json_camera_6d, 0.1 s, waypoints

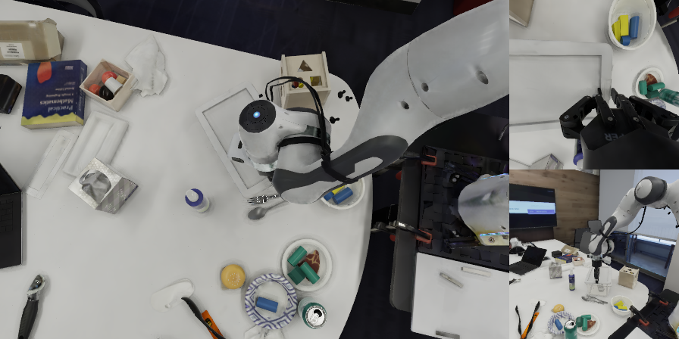R 52 25 869, 14 34 93, 49 79 -37, 27. Camera 992, 0 -26 -96
{"arm": {"position": [0.052, 0.025, 0.869], "rotation": [0.860, -0.507, 0.056, 0.490, 0.790, -0.369], "gripper": 0.027}}

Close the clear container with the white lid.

{"arm": {"position": [0.056, 0.032, 0.880], "rotation": [0.860, -0.506, 0.069, 0.498, 0.801, -0.333], "gripper": 0.000}}
